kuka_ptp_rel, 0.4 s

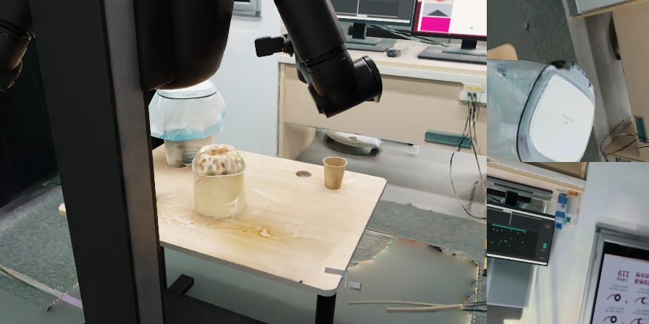R joints -10 -27 28 -110 75 6 13, 585 -75 449, 91 42 -1, -7 17 98, 92. L joints 31 8 59 -141 1 44 -77, 278 437 393, 76 -32 -56, -40 -92 -1, 92. Camera -789 -568 680, 82 40 -42, 44 -90 0

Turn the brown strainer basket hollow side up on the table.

R: PTP_REL {A1 -5.50, A2 -1.95, A3 6.52, A4 6.59, A5 4.60, A6 -11.67, A7 -10.05}
